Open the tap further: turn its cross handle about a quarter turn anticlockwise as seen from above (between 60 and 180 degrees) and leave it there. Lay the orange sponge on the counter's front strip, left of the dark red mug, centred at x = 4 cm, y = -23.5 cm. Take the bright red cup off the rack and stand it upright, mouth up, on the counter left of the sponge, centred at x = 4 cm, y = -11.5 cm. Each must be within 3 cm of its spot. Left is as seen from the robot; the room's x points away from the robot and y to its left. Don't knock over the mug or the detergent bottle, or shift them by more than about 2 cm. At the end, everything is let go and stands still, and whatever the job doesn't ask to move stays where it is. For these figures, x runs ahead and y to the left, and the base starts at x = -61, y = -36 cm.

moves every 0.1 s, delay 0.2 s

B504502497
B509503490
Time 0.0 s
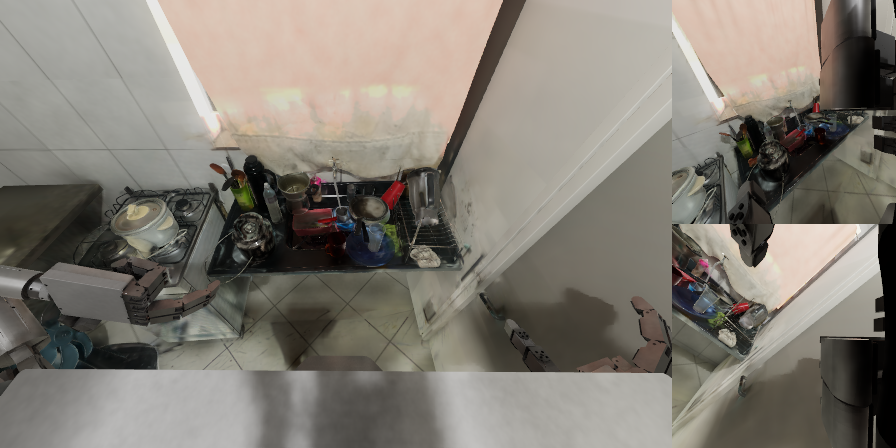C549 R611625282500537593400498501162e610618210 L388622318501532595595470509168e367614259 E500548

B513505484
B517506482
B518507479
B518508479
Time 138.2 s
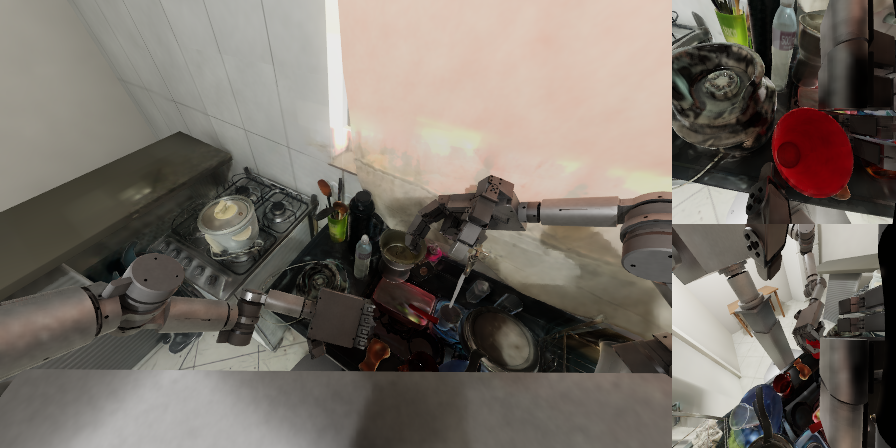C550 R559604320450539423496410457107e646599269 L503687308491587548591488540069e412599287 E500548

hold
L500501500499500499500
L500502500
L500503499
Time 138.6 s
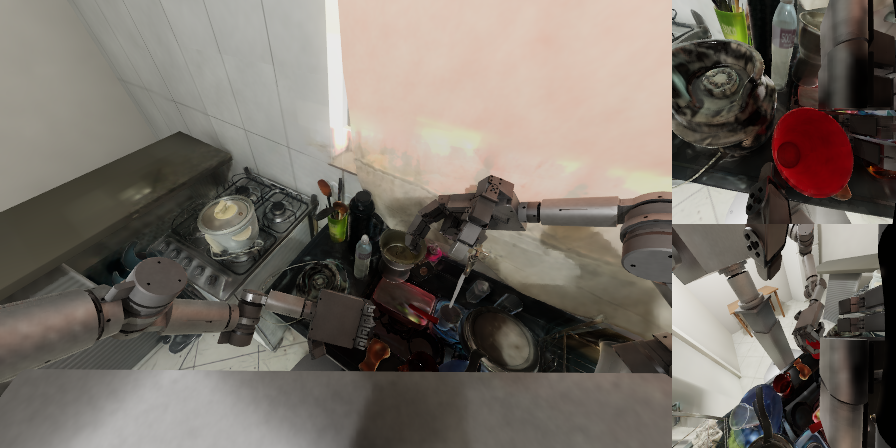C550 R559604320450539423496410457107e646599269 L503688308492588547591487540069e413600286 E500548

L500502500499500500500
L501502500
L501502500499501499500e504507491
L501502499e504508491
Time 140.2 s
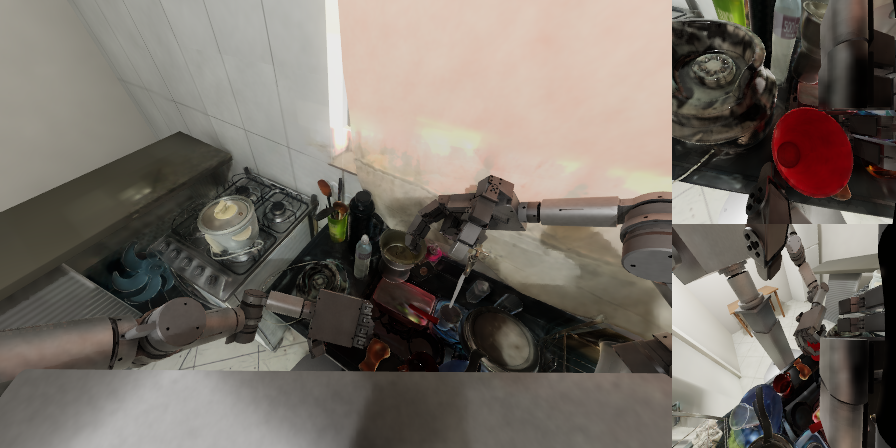C550 R559604320450539423496410457107e646599269 L503691308494590544590487541069e419608277 E500548

L500502500
L501502499
L501501499
L501501500
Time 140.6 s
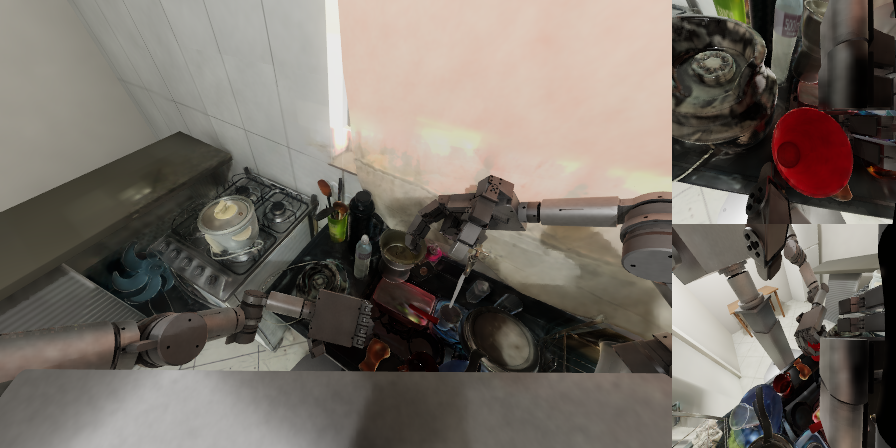C550 R559604320450539423496410457107e646599269 L503692308494590544590486541069e419608277 E500548

L501502500
L501502499
hold
L501501500
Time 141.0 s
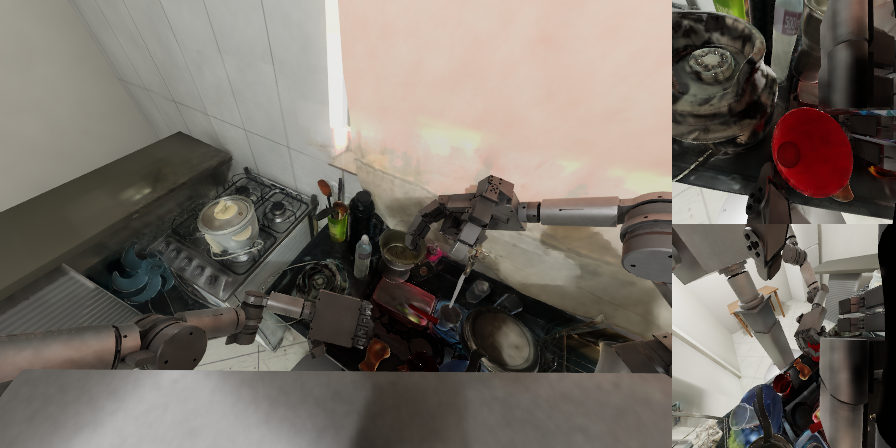C549 R559604320450539423496410457107e646599269 L503693308494590544590486541069e419608278 E500548

L501501500
L501501499
L500500500
L500500500
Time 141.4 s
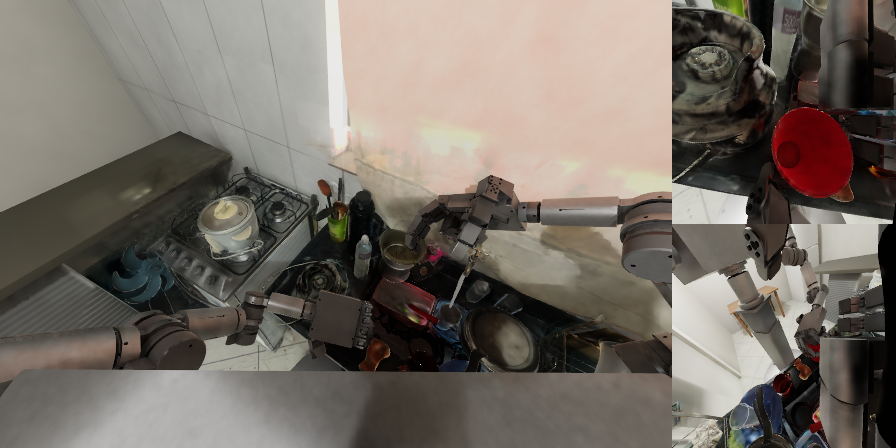C549 R559604320450539423496410457107e646599269 L504694308494590544590486540068e419608279 E500548

hold
L501498500
L501497500
L501498500
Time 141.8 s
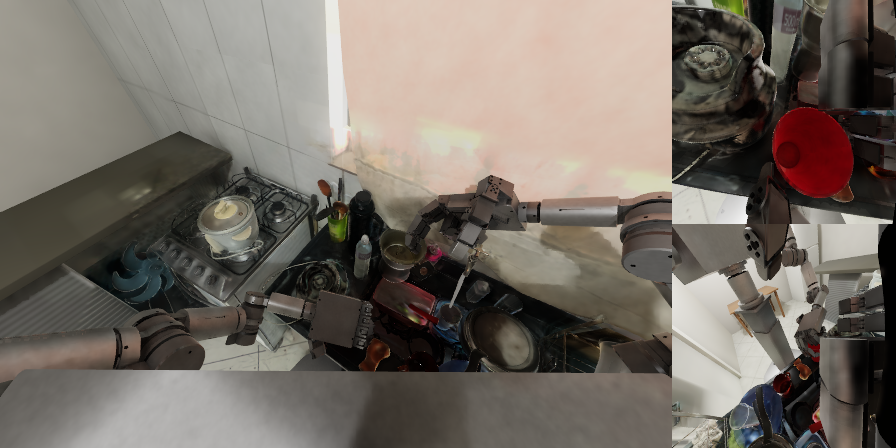C550 R559604320450539423496410457107e646599269 L504694308495590544591486540068e419608279 E500548

L501498500500500500540
L501499500500500500540
L501499500500500500529
L501498500500500500516
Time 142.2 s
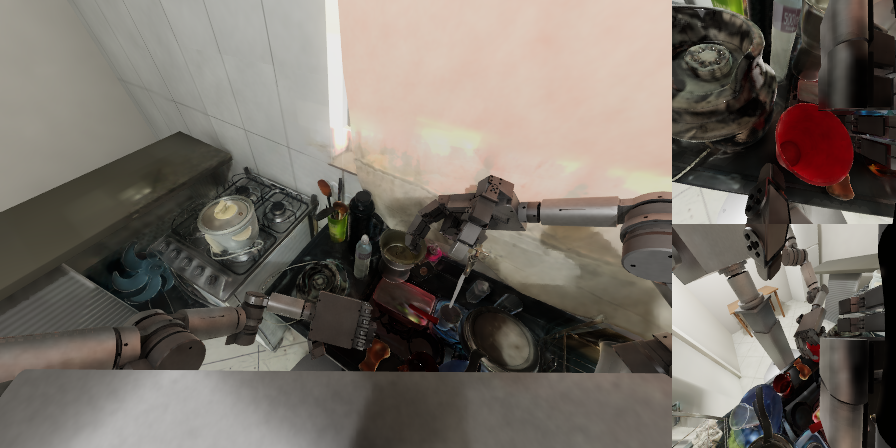C550 R559604320450539423496410457107e646599269 L503694308494590544591487540105e419608279 E500548

L500499500500500500505
hold
hold
hold
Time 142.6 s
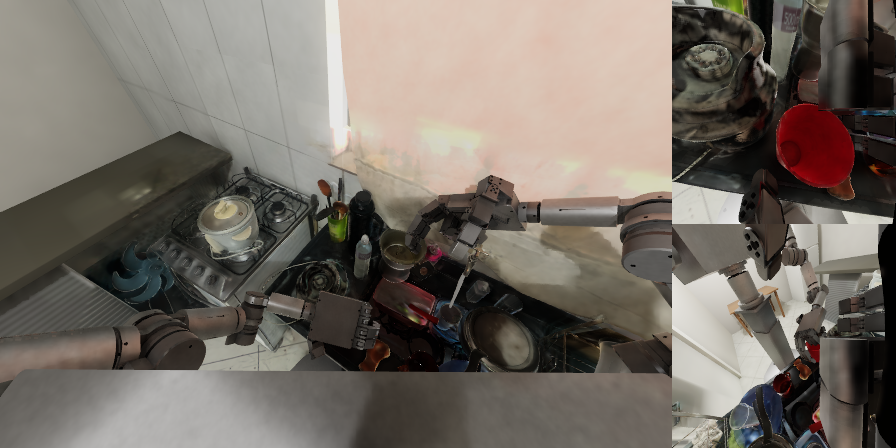C550 R559604320450539423496410457107e646598269 L503694308494590544591487540121e419607279 E500548

L500493499
L500487500
L500473500
L500462500
R500503500 L513436498499500496500e480433549
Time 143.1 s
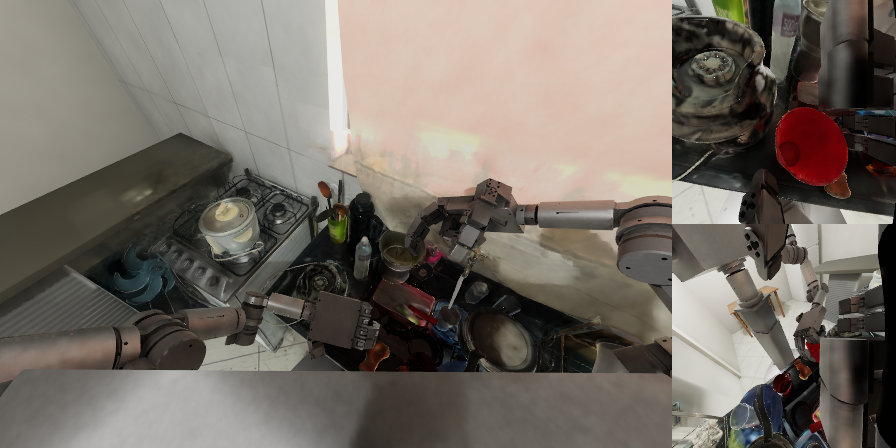C549 R560604321449539423496410457107e646598269 L501693310491589544591489540121e418601285 E500548

R500503500 L515426498500501496500e475438539
R500502500 L506436502
L503447501
L486456498
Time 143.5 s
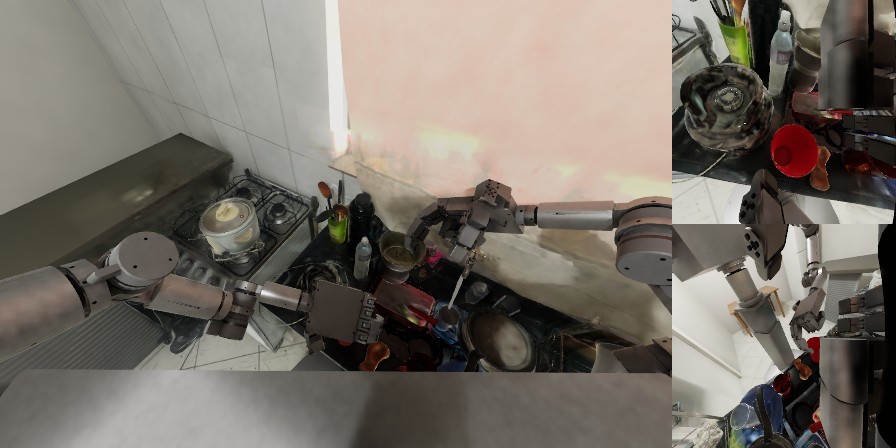C549 R559605323450539423496410457107e645598270 L503670310494590543591487540121e409580299 E500548

L473461497
L478477496e465488503
L485490501e474501500
L488494502
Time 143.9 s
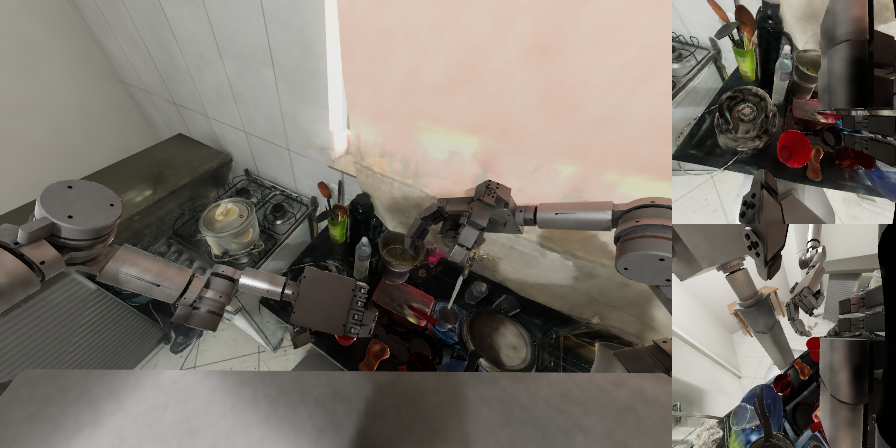C549 R559605323450539423496410457107e645599270 L495655308494590544591487540121e399568303 E500548

L487496501
L487496501
L488495501
L488495501e482503497
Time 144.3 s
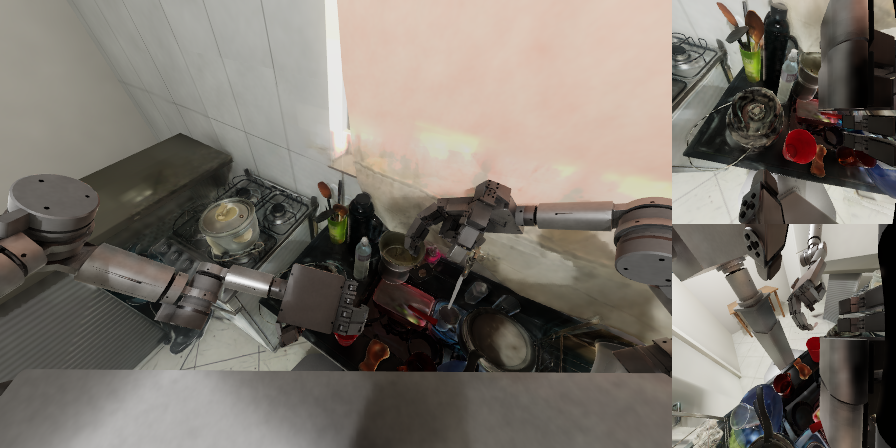C549 R559605323450539423496410457107e645599270 L489654309493590543591487540121e391567303 E500548

L489496501e483503497
L490498502
L491498503
L492498503
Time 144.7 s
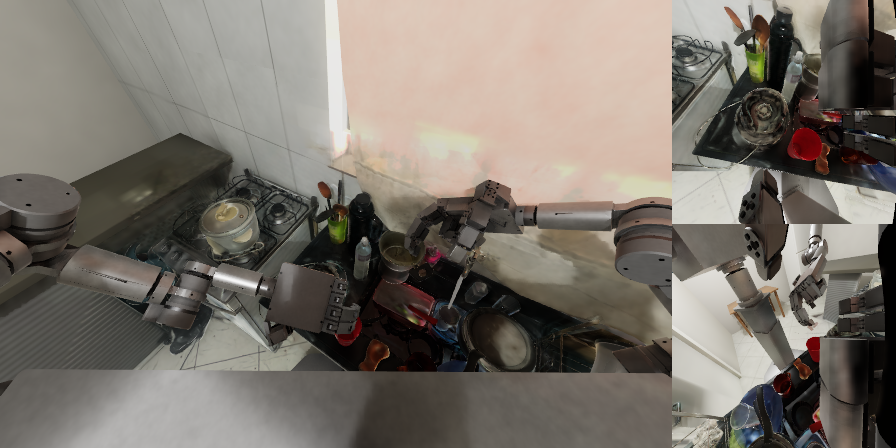C549 R559605323450539423496410457107e645599270 L484653309494590543591487540121e384568302 E500548

L492499502e488505496
L493499502e487507495
L494499503
L495498502
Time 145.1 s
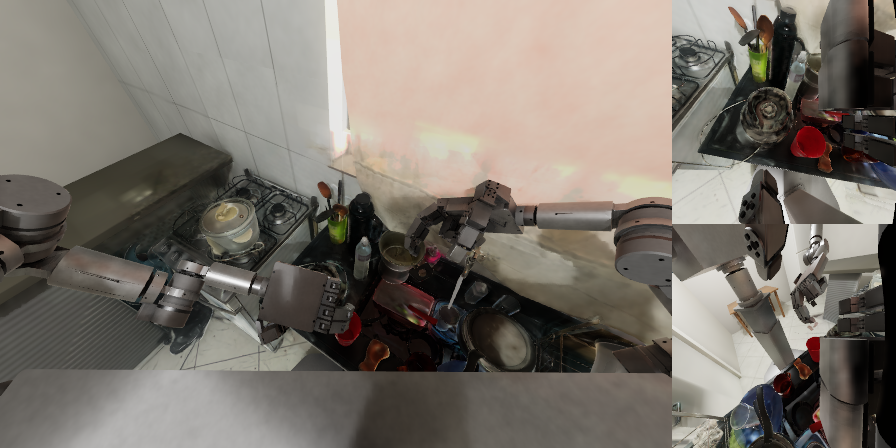C549 R559605323450539423496410457107e645599270 L480653309494590543591487540121e381568302 E500548

L496498501
L496499501e491506496
L497498501e491507496
L497498501
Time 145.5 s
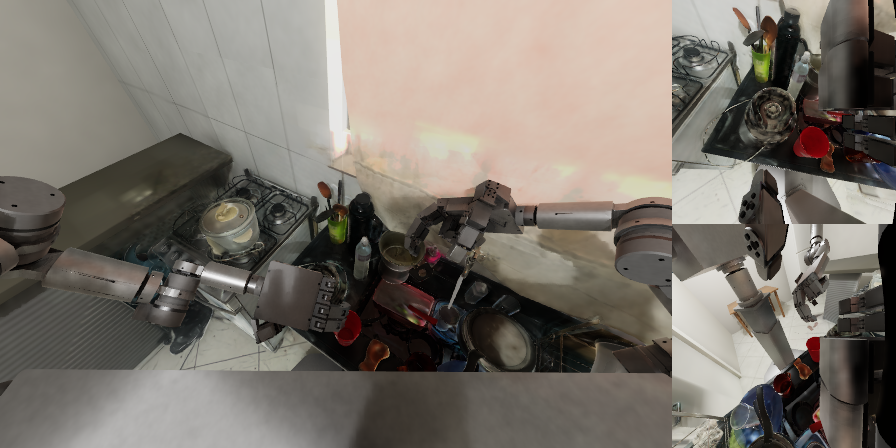C549 R559605323450539423496410457107e645599270 L477653310494590543591487540121e378569301 E500548

L497499502
L497499502
L498498501
L498498501e493507496
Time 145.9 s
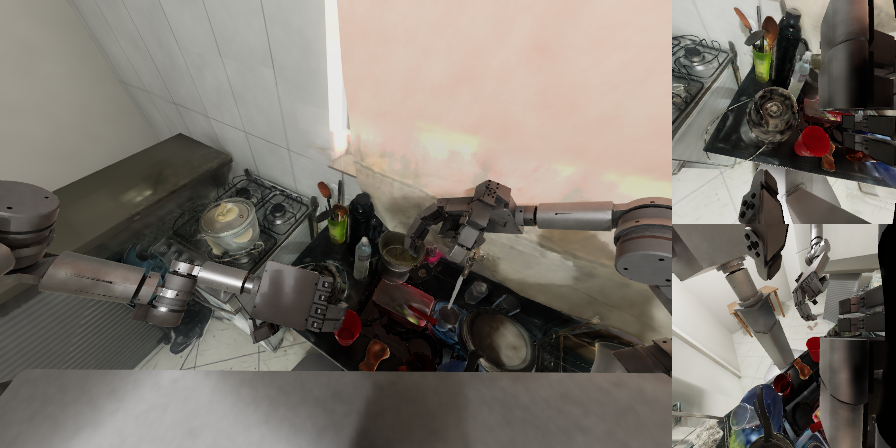C549 R559605323450539423496410457107e645599270 L476653310494590543591487540121e376571300 E500548

L499499501e492509495
L499499502
L498499501
L498499501
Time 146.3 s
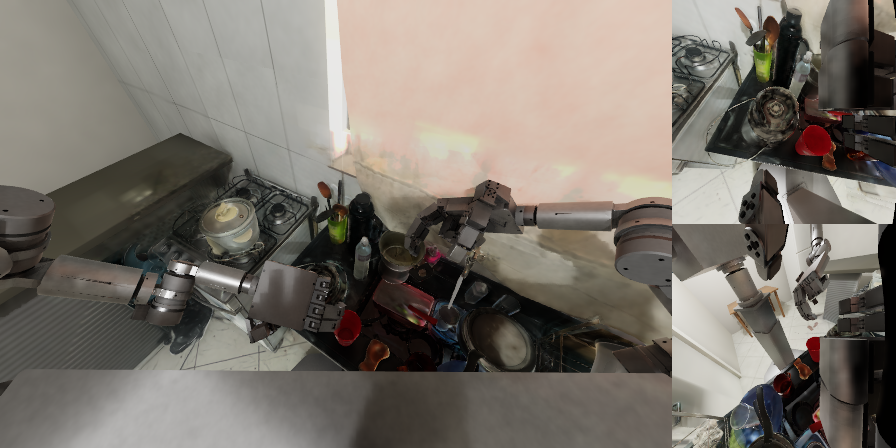C549 R559605323450539423496410457107e645599270 L475653311494590543591487540121e374572299 E500548

L499498501
L499498501
L498499501
L498499501
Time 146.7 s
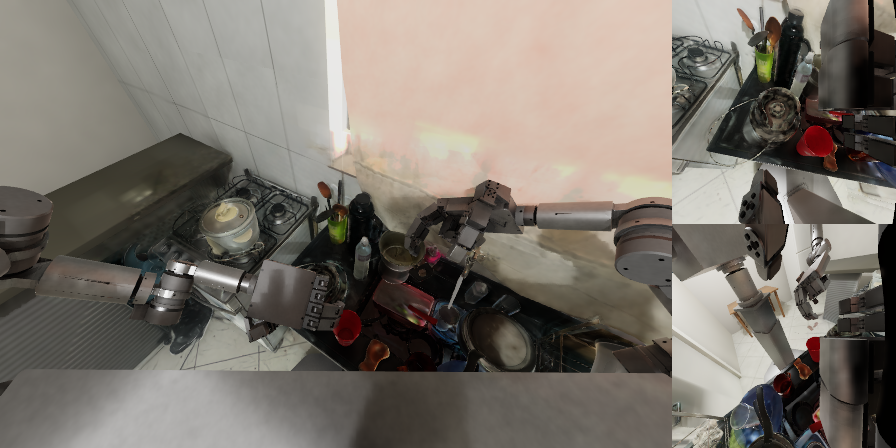C549 R559605323450539423496410457107e645599270 L474653311494590543591487540121e373572298 E500548

L499498501
L499498501
Le497503498
Le497504498
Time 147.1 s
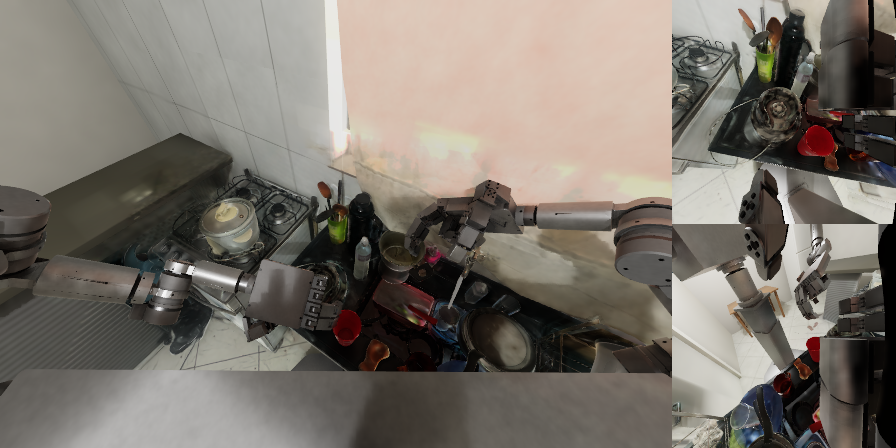C549 R559605323450539423496410457107e645599270 L473653311494590543591487540121e373572298 E500548

L501499502
hold
hold
hold
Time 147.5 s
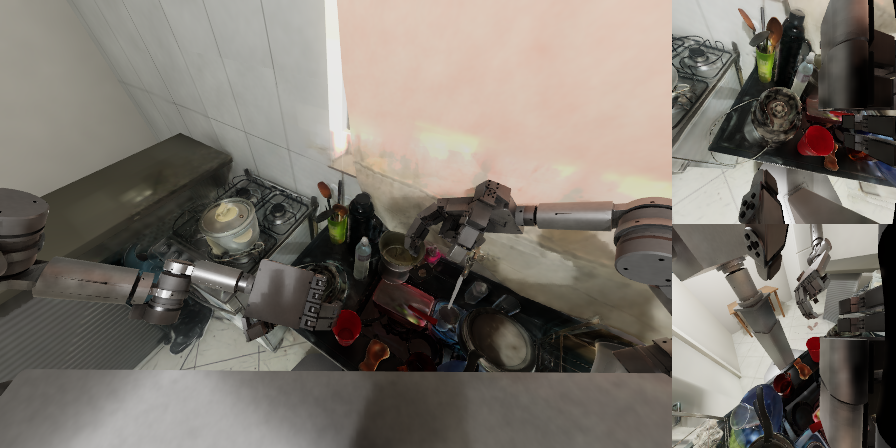C549 R559605323450539423496410457107e645599270 L473653311494590543591487540121e372572298 E500548

hold
hold
hold
hold
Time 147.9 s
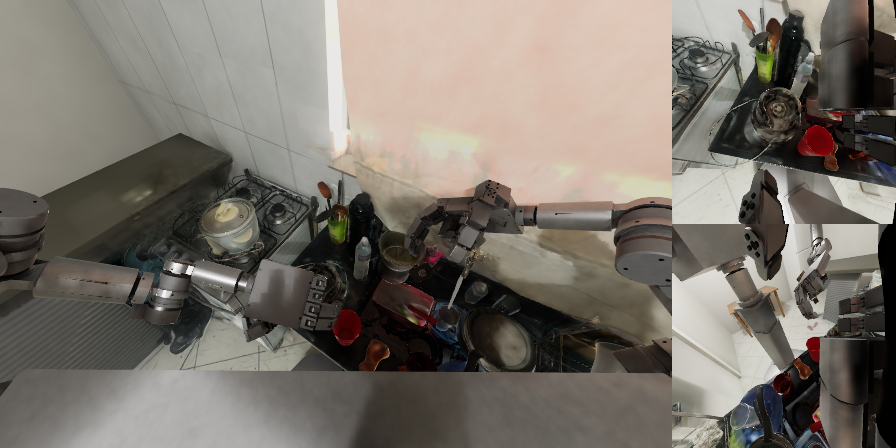C549 R559605323450539423496410457107e645599270 L473653311494590544591487540121e372572298 E500548

hold
hold
hold
hold
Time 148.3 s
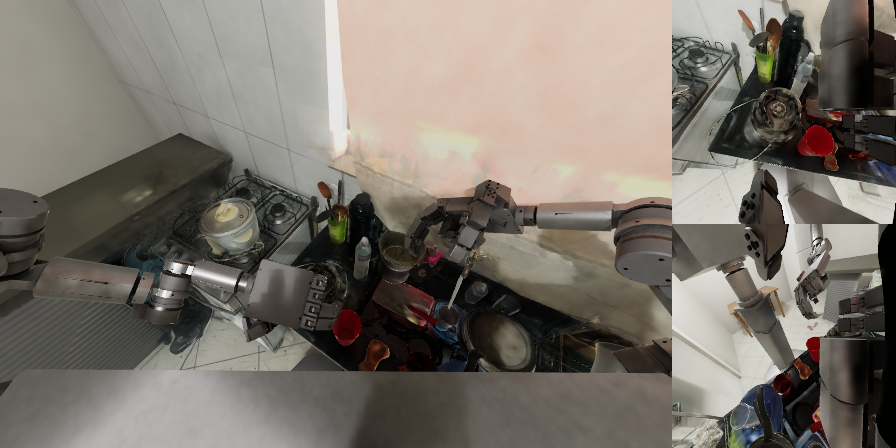C549 R559605323450539423496410457107e645599270 L473653311494590544591487540121e372572298 E500548

hold
hold
hold
hold
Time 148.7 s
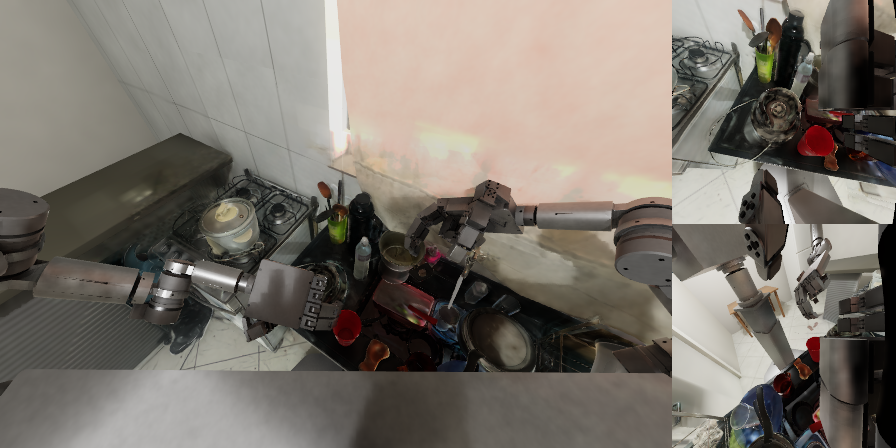C549 R559605323450539423496410457107e645599270 L473653311494590544591487540121e372572298 E500548

done
